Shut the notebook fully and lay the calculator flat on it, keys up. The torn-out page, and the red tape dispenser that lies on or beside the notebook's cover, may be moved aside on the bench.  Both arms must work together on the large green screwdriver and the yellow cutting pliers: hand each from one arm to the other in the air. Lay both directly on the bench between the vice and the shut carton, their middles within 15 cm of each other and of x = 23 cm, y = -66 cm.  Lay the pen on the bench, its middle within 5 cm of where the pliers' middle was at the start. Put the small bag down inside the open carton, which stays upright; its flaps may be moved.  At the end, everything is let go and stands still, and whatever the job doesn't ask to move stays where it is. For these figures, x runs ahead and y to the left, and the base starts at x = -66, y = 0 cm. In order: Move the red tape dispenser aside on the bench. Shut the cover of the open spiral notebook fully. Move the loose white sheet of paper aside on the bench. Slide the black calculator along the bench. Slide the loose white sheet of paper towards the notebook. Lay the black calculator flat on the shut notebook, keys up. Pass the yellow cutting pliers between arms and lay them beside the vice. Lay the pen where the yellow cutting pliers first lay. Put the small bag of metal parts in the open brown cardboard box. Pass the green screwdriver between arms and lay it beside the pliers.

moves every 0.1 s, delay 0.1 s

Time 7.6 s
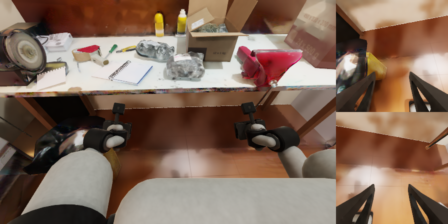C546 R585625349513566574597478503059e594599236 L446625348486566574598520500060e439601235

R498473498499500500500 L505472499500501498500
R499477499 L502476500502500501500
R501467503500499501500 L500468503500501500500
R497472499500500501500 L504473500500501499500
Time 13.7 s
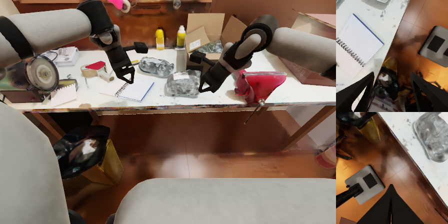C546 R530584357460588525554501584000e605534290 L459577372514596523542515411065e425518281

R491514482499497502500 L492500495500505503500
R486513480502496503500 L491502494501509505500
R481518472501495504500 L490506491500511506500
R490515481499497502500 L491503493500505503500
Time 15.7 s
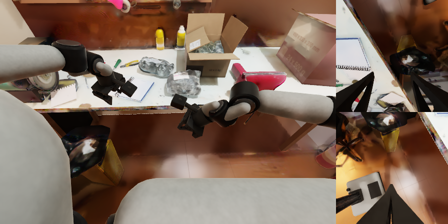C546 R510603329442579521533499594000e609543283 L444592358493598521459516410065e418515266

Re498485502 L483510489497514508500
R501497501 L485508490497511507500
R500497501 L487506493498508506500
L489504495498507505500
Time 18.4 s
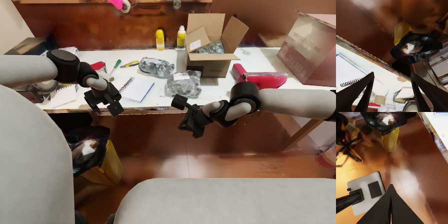C546 R510604329442579521534500594000e608537284 L436599352481597518429500430065e417515265

B518506501
B518506501
B519506501
B519507501
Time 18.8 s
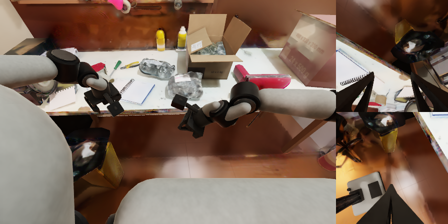C545 R509605329442579522535500594000e607538282 L436600353482596519428500431065e416516266

B519507500
B518507501
B518506501
B518506501
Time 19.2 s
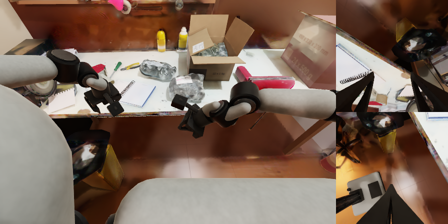C545 R509604331442579521534500594000e607537285 L435599353481596518429500430065e417515266

B518506501
B518506501
B518507501
B518507501
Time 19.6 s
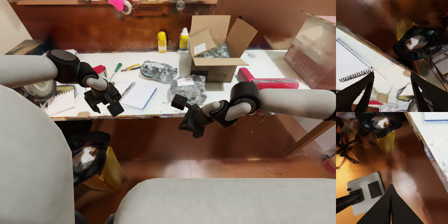C546 R509604329442579521535500594000e607537282 L435600352482596519428500430065e416516265

B518507501
B519506501
B519506501
B519506501
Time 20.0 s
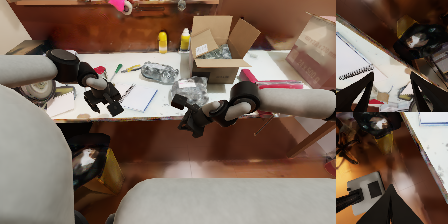C546 R511612330443579523537500593000e608545281 L437607355482596519427500432065e416523268

B518507501
B518507501
B518507501
B518506501
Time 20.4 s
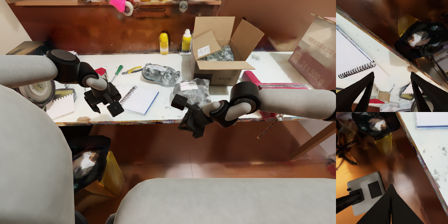C546 R506608330442579521533500594000e605541284 L432604352481597518429500430065e414519265

B518506501
B518506500
B518506501
B519507501
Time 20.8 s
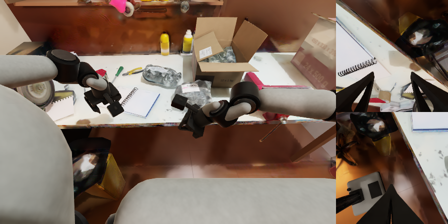C546 R510605333442579521535500594000e607538287 L436601357482596519428500431065e416517270

B519507501
B519507501
B518507501
B518506501
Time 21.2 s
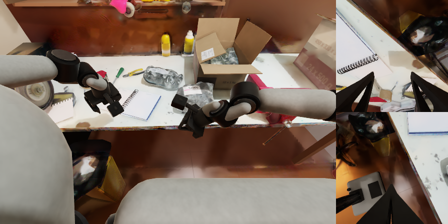C546 R510604331442579521534500594000e608537285 L436600354482596519428500430065e417516267

B518506501
B518506501
B518506501
B518507501
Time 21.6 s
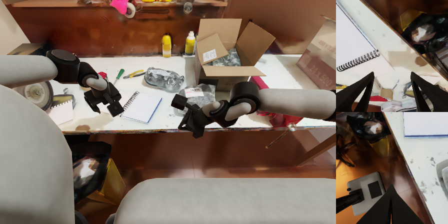C546 R508604330442579522535500594000e606537283 L434600353482597519428500431065e415516266

B518507501
B519507501
B519506501
B519506501
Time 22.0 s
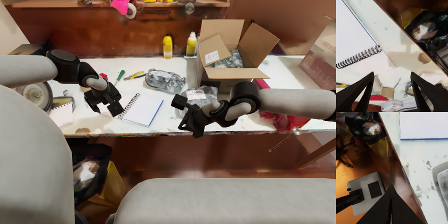C545 R513604328442579522535500594000e611537281 L439599352482597519428500431065e420515265

B518506501
B518506501
B518507501
B518507501
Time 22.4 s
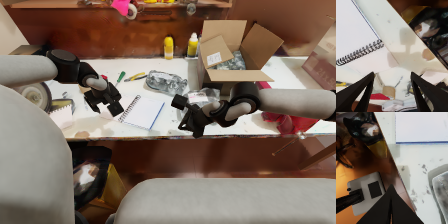C546 R510604329442579521533500594000e608537284 L436600352481597518429500430065e418516264

B518507501
B518506501
B518506501
B519506501
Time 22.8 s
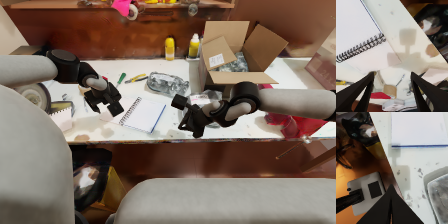C545 R512603331442579521535500594000e609536284 L438599354482597519428500430065e418514267

B519506501
B519507501
B518507501
B518507501
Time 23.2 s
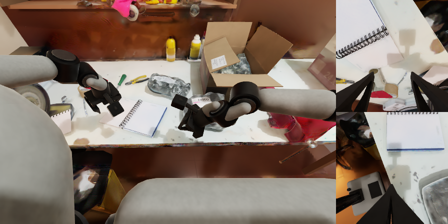C546 R510604332442579522535500594000e607537285 L436600356482597519428500431065e416516269

B518507501
B518506501
B518506501
B518506501
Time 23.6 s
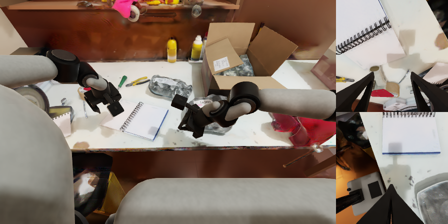C546 R510604330442579521534500594000e608537284 L435600353481597519429500430065e417516266

B518506501
B519507501
B519507501
B519507501
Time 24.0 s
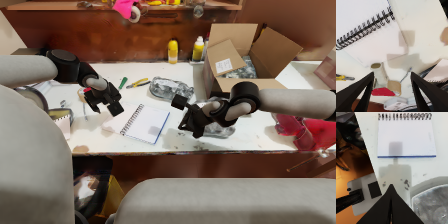C546 R507605331442579521534500594000e605538285 L433601353481596518429500430065e415517266

B519506501
B518506501
B518506501
B518506501
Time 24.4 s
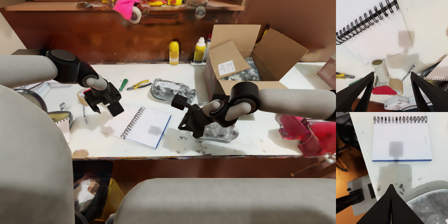C546 R511605329442579521535500594000e609538283 L437601353482597519428500431065e418517265

B518507501
B518507501
B518507501
B518506501
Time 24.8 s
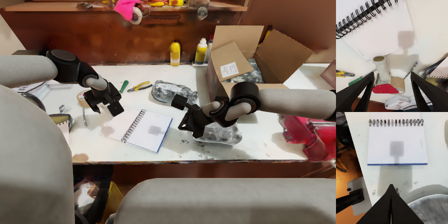C546 R510605328442579521534500594000e607538282 L435600351482597519428500430065e416516264

B518506501
B518506501
B519506501
B519507500
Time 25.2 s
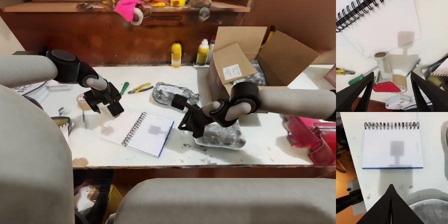C546 R508604330442579521535500594000e606537283 L434600353482597519428500431065e415515266

B519507501
B518507501
B518506501
B518506501
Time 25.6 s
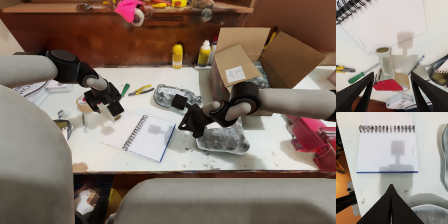C546 R510601333442579522535500594000e608534286 L436597356482597519428500431065e417512269

B518506501
B518507501
B518507501
B519507501
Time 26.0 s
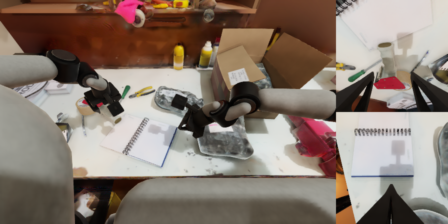C546 R510603330442579522535500594000e608536283 L436599353482597519428500431065e417514266

B519506501
B519506501
B518506501
B513505500
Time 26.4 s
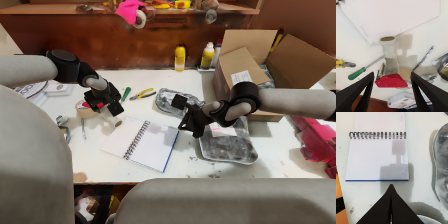C546 R512604330442579521534500594000e610537284 L438599354482597519428500430065e419515266

B509504500
hold
hold
hold
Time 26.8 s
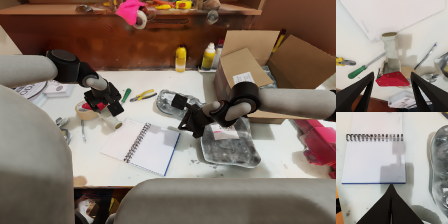C545 R506606329442579522535500594000e604539282 L432602352482597519428500431065e413518265

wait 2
L497513502500499500500
L494528503500497500500
L494529503
L497531502499498499500
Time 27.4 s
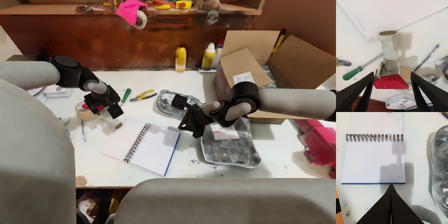C545 R507606329442579522535500594000e604539282 L430608353481596518430500429065e413520267

L496533504500498499500
L495528504500498500500
L498522502
L499519504
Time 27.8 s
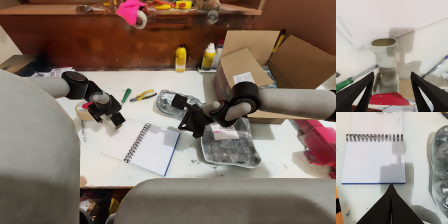C545 R507606329442579522535500594000e604539282 L428619354481597517432499427065e413526271

L498518504
L498517502
L500511503
L499505502500499500460
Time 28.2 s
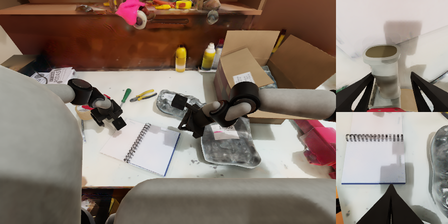C545 R507606329442579522535500594000e604539282 L427626354481597516432499427065e414530273

L500501502500499500460
L498500501500499500469
L497500501500499500475
L496500500500499500475
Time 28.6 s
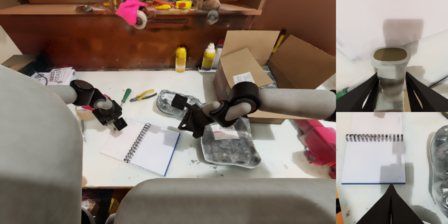C545 R507606329442579522535500594000e604539282 L428627355481597517431499427046e414530274

L496500500500499500475
L496490501
L497480501
L499482501
L497486504
L498492504
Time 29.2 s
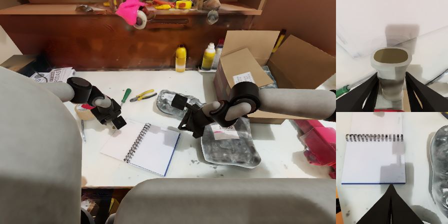C545 R507606329442579522535500594000e604539282 L428624354482597515432499427046e414529273

L499493504
L498492504
L498492504
L498493504
L499494504
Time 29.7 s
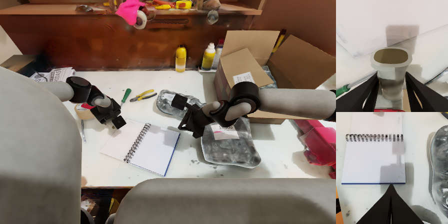C545 R507606329442579522535500594000e604539282 L428624354482597515432499427046e414528273

L500495503
L500496502
L499498501
L499498501
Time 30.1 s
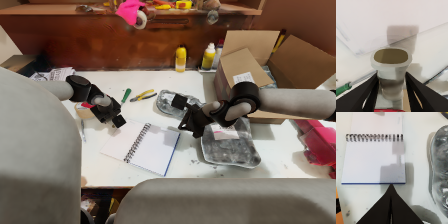C545 R507606329442579522535500594000e604539282 L428623355482597516432499427046e414528273

hold
L490499510
L481499519
L475500524
L478503521
L481505521
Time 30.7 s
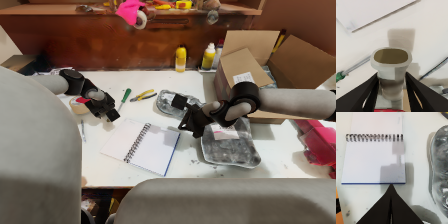C545 R507606329442579522535500594000e604539282 L419621362480597516434499425046e415531276

L486504521
L494503514
L496505511
L496506511
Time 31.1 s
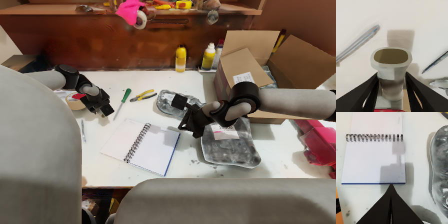C545 R506606329442579522535500594000e604539282 L412622369480597515433498426046e417535282

L492505512
L497504509
L500504505
L502507503
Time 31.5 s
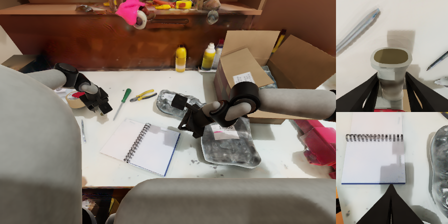C545 R506606329442579522535500594000e604539282 L409623373481597516433498426046e420538285

L502509502
L502510501
L503510500
L502510500
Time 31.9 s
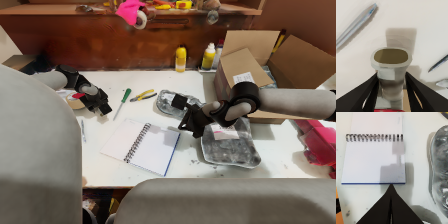C545 R506606329442579522535500594000e604539282 L408625373481597516433499426046e420539286

L502509499
L503507498500501500521
L504506498500502500521
L504507497499502499518
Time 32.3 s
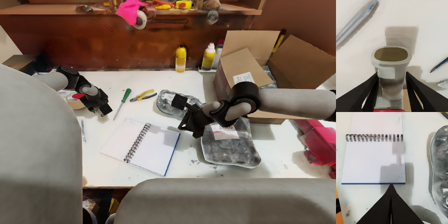C545 R506606329442579522535500594000e604539282 L408625374480597517433500426055e421540287

L505509495
L504508495
L503506496
L503505497
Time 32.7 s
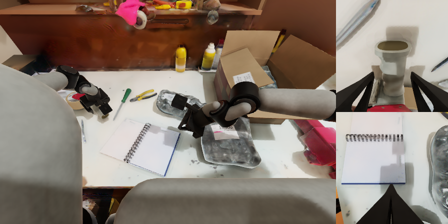C545 R506606329442579522535500594000e604539282 L408625374481597518433500426065e421540287

L502503498
L502502499
hold
hold
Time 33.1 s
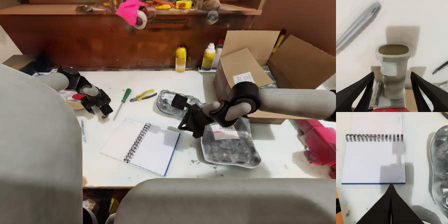C545 R506606329442579522535500594000e604540282 L409626374481597517432500426065e421540287

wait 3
R495513500 L500487499
R490527501 L500475499
R487537499499499500500 L501466500
R490525497 L495472501
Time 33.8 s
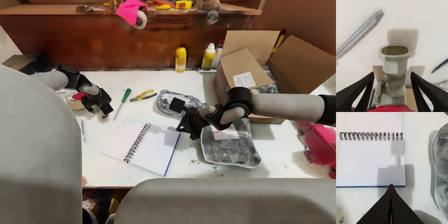C545 R505613330443579522535499594000e602544284 L410623374483597517431500427065e420538286

R493520499 L496481487500493499485
R494523500 L501486473499488496485
R496526497 L499489464500485495492
R497521495 L494489464501482495500
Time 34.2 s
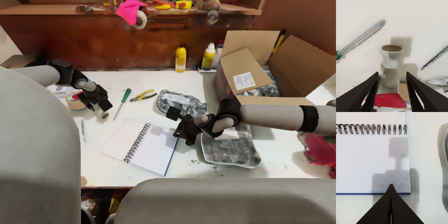C545 R502622330442579521534500594000e599550286 L412617368485598516439503421049e416532279

R498509499 L494494473501488496500
R500503500 L497495474501488496500
L500494470501485494500
L502495475500489495500
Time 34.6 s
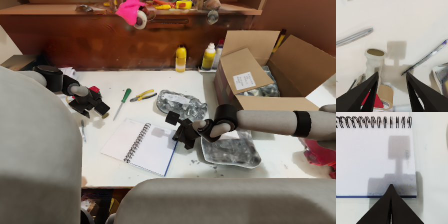C545 R502626330442579521534500594000e599553286 L411615356489598514455508411049e412525269

L497495475501488496500
L500495470502484494500
L502497474501489495500
Re501505498 L499495475501488496500
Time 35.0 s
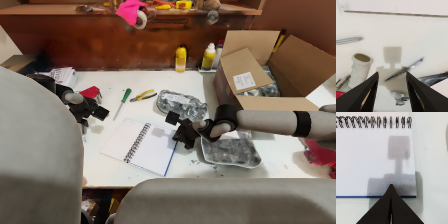C545 R502626330442579521534500594000e599553286 L412616345494599513472511405049e411520260

Re501505498 L503494471502484494500
R500501497 L503496477500489495500
R500500498 L500496478500488495500
R500500498 L503495473501483494500
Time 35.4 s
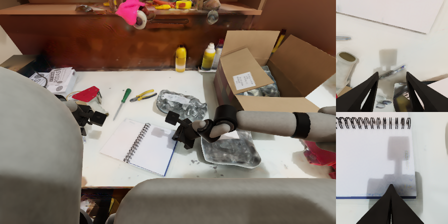C545 R501626330442578522534499594000e599554286 L413615335498599513489513401049e411516253

R500500498 L509496464500482493500
L507497463499483494500
R500500498 L505495475500488496500
R500500498 L508495476500488496500
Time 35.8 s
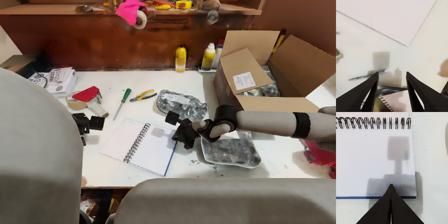C545 R501626330442578522534499594000e599554286 L417615322504599513511513401049e411511244

L512496471499485494500
L512497474498488495500
L510496477498487495500
L516496476499484494500
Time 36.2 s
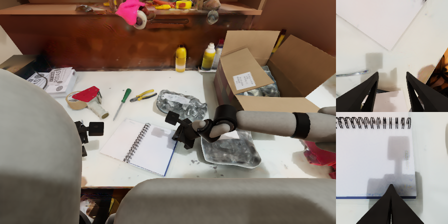C545 R501626330442578522534499594000e599555286 L421615312508599512528510405049e413509238

L520499478498482492500
L517500488498481493500
L514501501497482493500
L514502507496483493500
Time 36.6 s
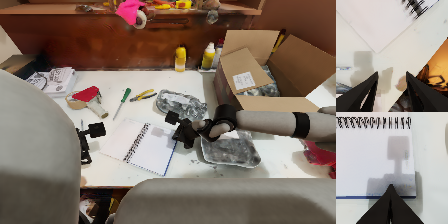C545 R501626330442578522534499594000e599555286 L427616305514598512552503415049e414508235

L512503516496483493500
L508503520496483493500
L508505523495483493500
L509505526495483493500
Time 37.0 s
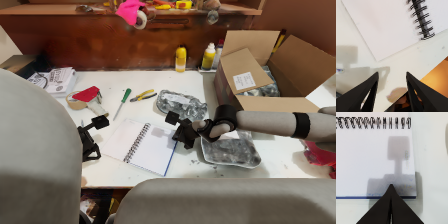C545 R501626330442578522534499594000e599555286 L431618311521597511572492431049e412511243

L509505530496484493500
Re501505498 L507505527496487494500
Re501505498 L506504522496490495500
L506502518497492496500
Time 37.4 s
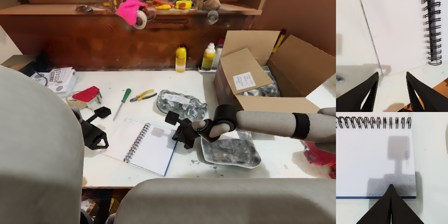C545 R501626330442579522534499594000e599555286 L433620322526596511584483448049e410517254

L505501516498493497500
L503500513498494498500
L503500511499496498500
L503499509499496498500
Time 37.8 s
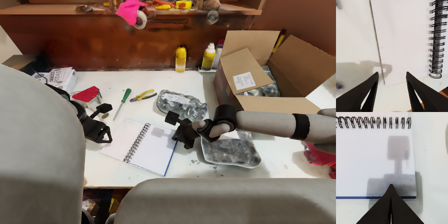C545 R501626330442579522534499594000e599556286 L434622327528595510587479456049e410520259

L503499508499496498500
L503498509499497498500
L503498509499497498500
L503498507499497498500
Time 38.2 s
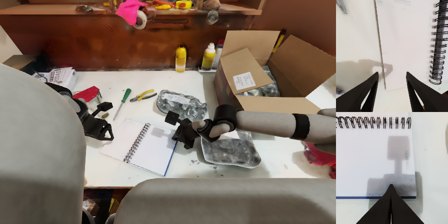C545 R501626330442579522534499594000e599556286 L434623330529595510589477461049e410522262

L502498504
L501497502
L501496501
L501496502
